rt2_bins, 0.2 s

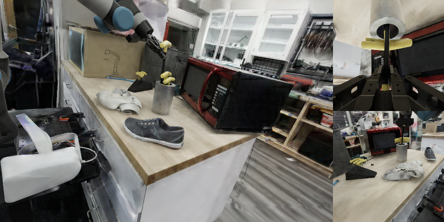R 608 -24 282, 51 -56 -65, 78 62 8, 11. Camera 136 -660 325, 62 69 -37, 78 -60 19

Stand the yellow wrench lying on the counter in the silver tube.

0 128 128 124 128 128 128 254
